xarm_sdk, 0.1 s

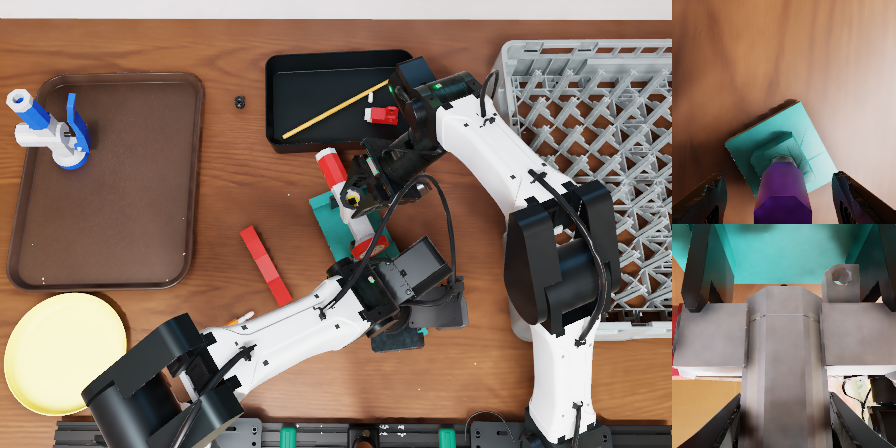R 346 19 110, -29 64 -71, -91 -41 0, 36. L 174 -61 63, 2 -34 -94, -100 -7 0, 49. Camera 29 38 898, 34 1 -94, 1 -100 0
right.set_servo_cartesian([345.7, 19.3, 110.0, 179.7, 44.6, -65.9])
right.set_gripper_position(341)
left.set_servo_cartesian([174.1, -61.4, 62.6, 179.8, -20.1, -85.7])
left.set_gripper_position(458)

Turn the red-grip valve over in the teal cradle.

right.set_servo_cartesian([350.5, 24.1, 138.7, 182.1, 45.0, -64.2])
right.set_gripper_position(0)
left.set_servo_cartesian([174.2, -61.7, 62.6, 179.8, -20.2, -85.6])
left.set_gripper_position(465)
